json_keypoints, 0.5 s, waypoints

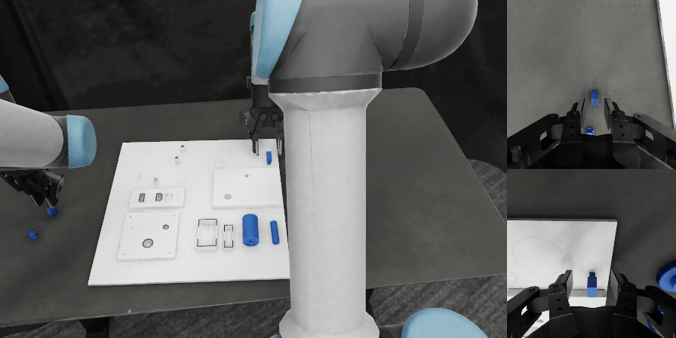R 563 -137 35, -42 5 -91, -9 -100 -1, 46. L 462 348 56, 0 0 -100, -36 -93 0, 23. Camera -130 2 726, 67 -10 -74, -15 -99 0
{"right": {"points": [613.1, -142.6, 143.4, 565.9, -104.5, 34.8, 559.9, -169.8, 34.3]}, "left": {"points": [461.4, 348.4, 175.6, 454.2, 327.6, 55.7, 469.6, 368.3, 55.6]}}

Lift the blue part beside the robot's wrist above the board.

{"right": {"points": [612.1, -142.5, 141.2, 564.7, -106.1, 32.6, 559.0, -168.3, 32.1]}, "left": {"points": [461.5, 348.4, 175.7, 454.2, 327.5, 55.7, 469.7, 368.3, 55.6]}}
